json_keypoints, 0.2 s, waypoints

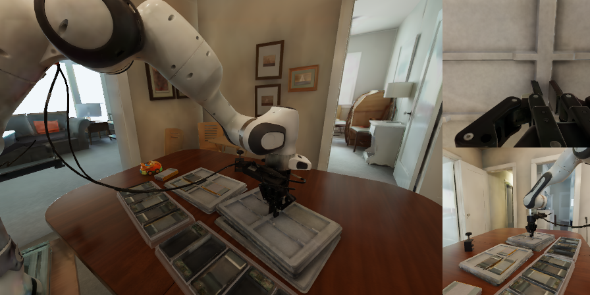R 652 -225 54, -2 1 -100, 10 100 1, 16. Camera 181 -494 438, 64 72 -29, 74 -67 -2
{"arm": {"points": [654.8, -225.9, 173.8, 650.2, -242.5, 53.7, 653.7, -207.0, 54.0]}}

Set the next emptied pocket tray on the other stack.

{"arm": {"points": [653.8, -225.8, 175.1, 649.9, -234.7, 55.0, 651.9, -214.5, 55.2]}}
